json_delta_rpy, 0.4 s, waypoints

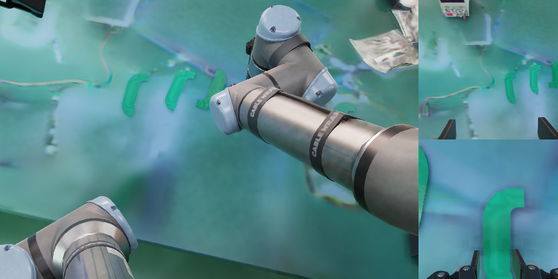R 516 -42 29, 0 0 -100, 10 -99 0, 40. L 372 364 415, 48 -1 -88, 1 -100 1, 88. Camera -2 3 861, 44 5 -89, 20 -98 4

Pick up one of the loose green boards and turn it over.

{"right": {"position": {"x": -0.8, "y": -1.0, "z": -17.5}, "rotation": {"roll": -0.3, "pitch": 0.0, "yaw": 0.0}}}
